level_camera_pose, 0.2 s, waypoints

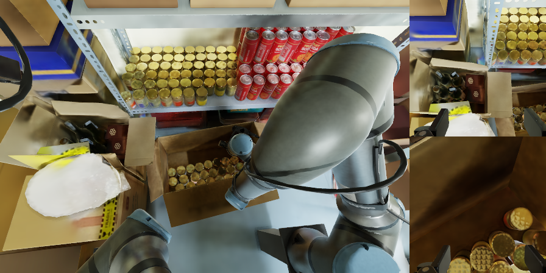R 182 838 313, 12 95 30, 93 1 -37, 87. L -327 233 199, -6 87 49, 99 1 10, 87. Camera 1026, 4 91 42, 100 -4 0
R545709328512595530593501463087 L418558300494587549599501510087

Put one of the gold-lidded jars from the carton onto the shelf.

R551722326512594533593501464087
